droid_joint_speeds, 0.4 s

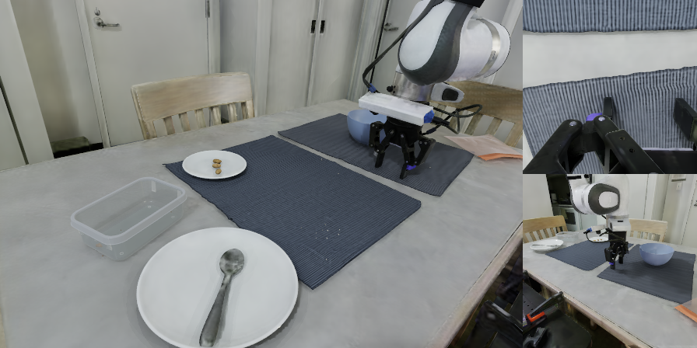R joints -17 28 -1 -134 0 163 73, 480 -155 9, 0 0 -100, 100 -2 0, 60. Camera 194 504 324, 66 -59 -47, -65 -76 5

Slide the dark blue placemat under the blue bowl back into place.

[0.04, -0.02, 0.00, -0.03, 0.00, 0.01, 0.10, 0.32]
